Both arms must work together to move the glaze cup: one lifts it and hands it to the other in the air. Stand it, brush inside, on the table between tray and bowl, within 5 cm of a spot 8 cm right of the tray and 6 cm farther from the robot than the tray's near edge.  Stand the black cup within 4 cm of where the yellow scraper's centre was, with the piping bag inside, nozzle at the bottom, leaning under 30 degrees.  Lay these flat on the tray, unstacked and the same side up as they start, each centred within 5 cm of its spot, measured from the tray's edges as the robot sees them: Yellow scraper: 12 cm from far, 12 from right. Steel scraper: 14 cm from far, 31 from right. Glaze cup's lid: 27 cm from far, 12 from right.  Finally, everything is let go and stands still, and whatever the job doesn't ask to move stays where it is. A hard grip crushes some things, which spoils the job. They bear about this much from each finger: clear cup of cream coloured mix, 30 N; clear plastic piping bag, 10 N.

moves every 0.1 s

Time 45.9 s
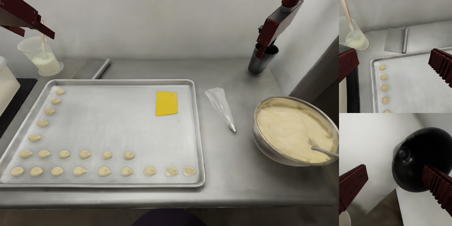C554 R597597400508599510572487568071e619527306 L397566374508582556599500486092e330526269 E500554

R481474484496508500500
R469491476495511500500
R460506470494513501500
R457519467493513501500
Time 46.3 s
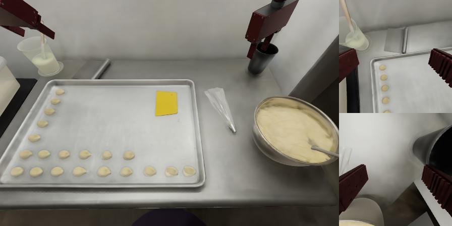C554 R583595389509600501584492554071e615525307 L397566374508582556599500486092e330526269 E500554

R456527467493513500500
R456529467493513500500
R455530466493513500500
R460527469493512500500
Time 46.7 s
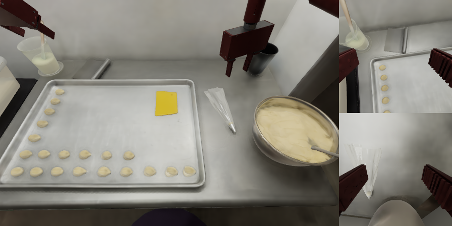C554 R566605376508599490592497538071e611529309 L397566374508582556599500486092e330526269 E500554

R464524472494511500500
R471519477496509500500
R477515482496506501500
R485510489497504501500
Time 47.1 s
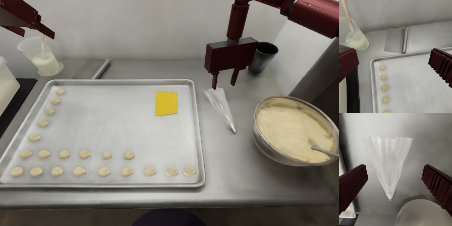C554 R553614365505598481597500525071e607534311 L397566374508582556599500486092e330526269 E500554

R491507493499503500500
R496503497
hold
hold
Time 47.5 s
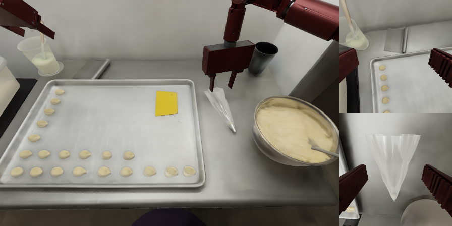C554 R551615364505598481597500523071e607535311 L397566374508582556599500486092e330526269 E500554

hold
R499506498
R499511497
R499517498
R499523498
